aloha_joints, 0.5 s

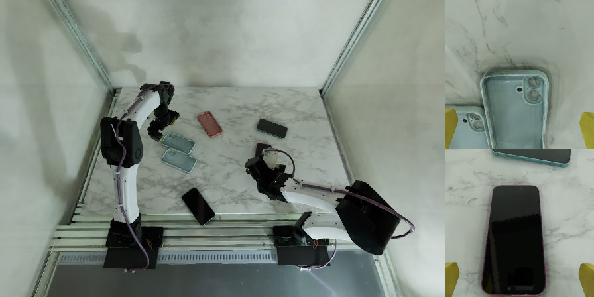R joints 45 75 26 -6 40 42, 271 -194 63, 76 -16 -63, -19 -98 2, 93. L joints -10 130 113 -72 -6 -72, 440 239 65, 2 9 -100, 88 -47 -2, 93. Camera -110 -8 851, 50 -1 -87, -1 -100 1
[-0.169, 2.270, 1.968, -1.256, -0.099, -1.264, 1.00, 0.786, 1.315, 0.453, -0.100, 0.696, 0.727, 1.00]

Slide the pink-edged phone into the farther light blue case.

[-0.172, 2.245, 1.892, -1.199, -0.102, -1.301, 1.00, 0.786, 1.398, 0.444, -0.013, 0.695, 0.730, 1.00]
